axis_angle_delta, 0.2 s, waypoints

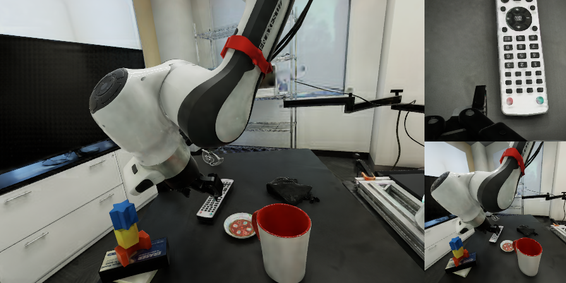R 531 -40 81, -13 -56 -82, -97 23 0, 76. Camera 400 398 357, 19 -94 -29, -98 -16 -12

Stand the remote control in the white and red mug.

position: -0.7 -3.3 -4.0; rotation: -0.56 -0.64 0.52 0.4; gripper: 7.6
